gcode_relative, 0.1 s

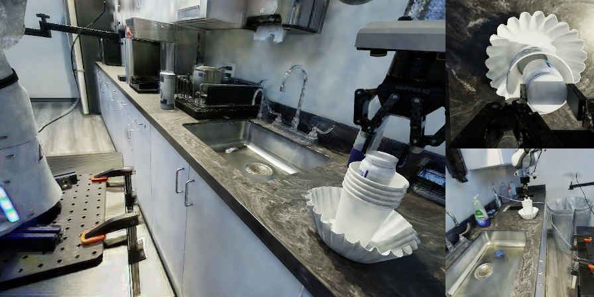R 577 -311 183, 0 0 -100, -25 97 0, 47. Camera 194 -481 300, 43 81 -40, 90 -42 11

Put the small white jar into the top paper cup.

G91 G1 X0.2 Y0.0 Z-3.8 A0.0 B0.0 C0.0 S45.4
